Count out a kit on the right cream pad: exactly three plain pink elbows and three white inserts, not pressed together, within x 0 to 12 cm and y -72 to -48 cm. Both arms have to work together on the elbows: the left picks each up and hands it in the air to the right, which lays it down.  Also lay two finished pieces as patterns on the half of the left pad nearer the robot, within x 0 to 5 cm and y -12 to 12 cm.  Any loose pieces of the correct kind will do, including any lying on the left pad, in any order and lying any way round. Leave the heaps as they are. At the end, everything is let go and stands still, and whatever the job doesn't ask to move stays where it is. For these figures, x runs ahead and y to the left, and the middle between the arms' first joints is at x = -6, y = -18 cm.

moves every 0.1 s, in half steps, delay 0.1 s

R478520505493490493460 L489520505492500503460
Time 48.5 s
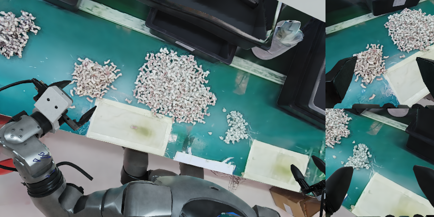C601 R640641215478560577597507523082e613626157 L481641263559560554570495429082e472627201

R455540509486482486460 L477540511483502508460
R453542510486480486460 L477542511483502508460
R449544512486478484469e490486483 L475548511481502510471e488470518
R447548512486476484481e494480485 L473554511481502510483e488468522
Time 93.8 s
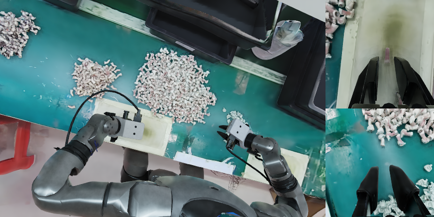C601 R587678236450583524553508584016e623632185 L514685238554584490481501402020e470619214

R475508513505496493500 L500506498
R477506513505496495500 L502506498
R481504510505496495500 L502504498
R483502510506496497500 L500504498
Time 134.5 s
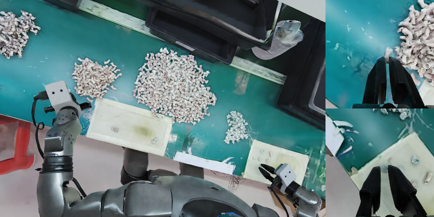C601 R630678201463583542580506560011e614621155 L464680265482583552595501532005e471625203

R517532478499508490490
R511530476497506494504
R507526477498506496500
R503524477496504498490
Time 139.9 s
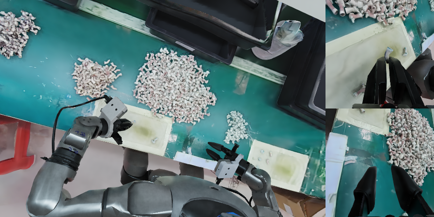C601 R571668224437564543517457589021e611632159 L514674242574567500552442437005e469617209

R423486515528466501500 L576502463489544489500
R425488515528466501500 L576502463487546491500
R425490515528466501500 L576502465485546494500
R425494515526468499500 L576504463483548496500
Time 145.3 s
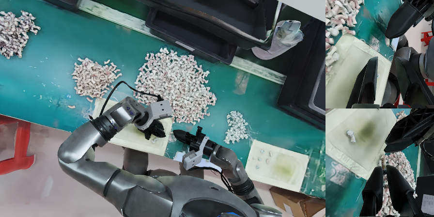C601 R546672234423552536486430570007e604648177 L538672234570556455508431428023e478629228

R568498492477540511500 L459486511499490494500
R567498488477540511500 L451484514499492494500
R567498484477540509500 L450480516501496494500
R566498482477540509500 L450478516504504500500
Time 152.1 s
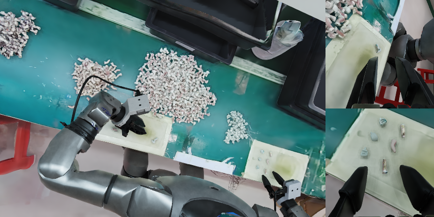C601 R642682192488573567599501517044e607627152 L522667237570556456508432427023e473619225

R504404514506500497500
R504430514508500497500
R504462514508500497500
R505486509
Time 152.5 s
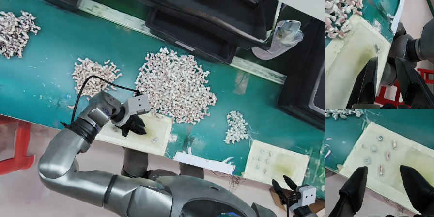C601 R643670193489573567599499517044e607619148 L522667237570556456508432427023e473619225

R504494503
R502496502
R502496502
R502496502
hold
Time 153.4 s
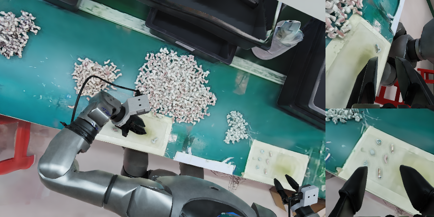C601 R643668194489572569599499517044e607618148 L522667237570556456508432427023e473619225

hold
hold
hold
hold
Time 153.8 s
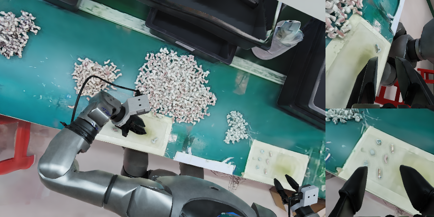C601 R643668194489572569599499517044e607619148 L522667237570556456508432427023e473619225

hold
hold
hold
hold
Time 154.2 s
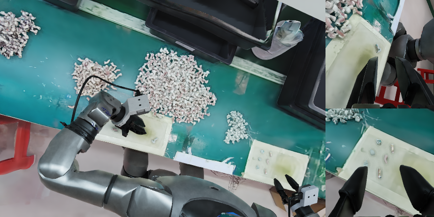C601 R643668194489572569599499517044e607619148 L522667237570556456508432427023e473619225

done
